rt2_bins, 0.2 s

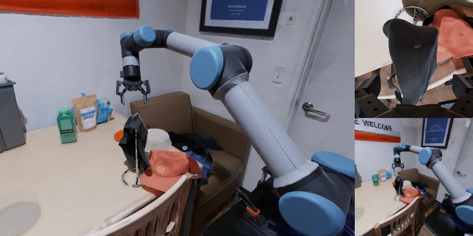R 705 210 334, -43 17 -88, -38 -93 0, 85. Camera -55 636 666, 67 -61 -42, -65 -76 7

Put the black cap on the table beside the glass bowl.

0 118 134 111 129 132 132 0
